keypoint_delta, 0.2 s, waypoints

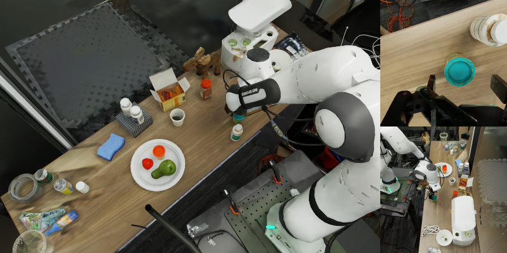R 202 961 566, 0 100 0, -92 0 -39, 76. Camera 1046, 0 89 46, 100 1 0

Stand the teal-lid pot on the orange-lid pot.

R501515499495499498504499502
